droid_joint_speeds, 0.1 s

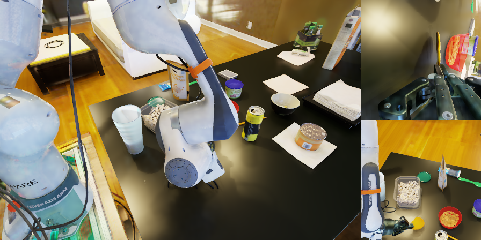R joints 37 38 -53 -148 124 103 -64, 489 -24 49, 66 53 -54, 42 34 84, 3. Camera 155 -401 568, 38 65 -66, 85 -52 -3

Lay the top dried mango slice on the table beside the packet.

[0.01, 0.00, -0.01, -0.01, 0.00, -0.01, 0.00, 1.00]
